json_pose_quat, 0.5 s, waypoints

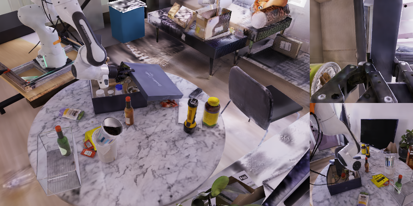R 522 184 159, 25 90 -36, 26 30 92, 29. Camera 1427 -648 972, -50 57 -65, 75 66 0
{"arm": {"position": [0.522, 0.184, 0.159], "rotation": [0.027, 0.182, 0.805, 0.564], "gripper": 0.029}}

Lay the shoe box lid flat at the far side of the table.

{"arm": {"position": [0.540, 0.194, 0.368], "rotation": [0.097, 0.149, 0.833, 0.523], "gripper": 0.000}}
